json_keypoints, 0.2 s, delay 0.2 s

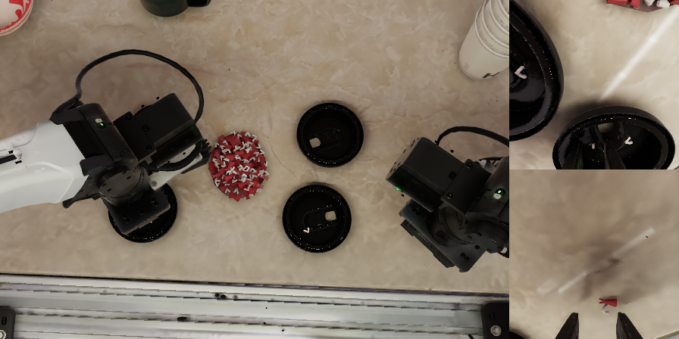R 125 -229 27, 4 5 -100, -69 -72 -7, 32. L 173 145 22, 0 -1 -100, -86 -51 0, 20. Camera 1 6 860, 24 -2 -97, -1 -100 1
{"right": {"points": [120.3, -235.9, 147.1, 143.1, -210.9, 29.1, 107.1, -248.0, 25.7]}, "left": {"points": [171.9, 146.7, 142.2, 155.4, 134.6, 22.3, 189.6, 155.1, 22.1]}}

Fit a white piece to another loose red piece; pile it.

{"right": {"points": [121.0, -236.5, 139.5, 140.5, -214.4, 20.3, 104.8, -251.9, 18.8]}, "left": {"points": [172.2, 147.1, 139.7, 156.4, 135.1, 19.7, 190.5, 155.9, 19.8]}}
